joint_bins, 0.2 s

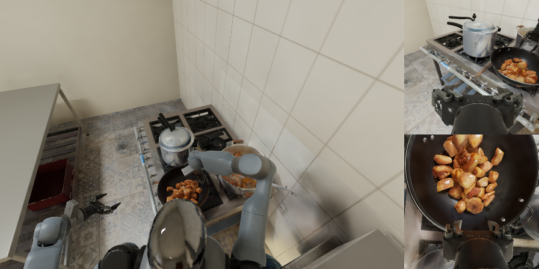R joints -119 -82 77 89 42 -23 -48, 518 -4 133, 21 -2 -98, 79 60 16, 66. L joints 130 -52 -110 -123 -51 34 52, 297 440 235, 74 -33 -59, -40 -92 0, 103. Camera -97 -58 1174, 70 4 -71, 8 -100 2

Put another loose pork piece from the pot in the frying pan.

136 143 122 116 128 150 108 165 128 128 128 128 128 128 128 255
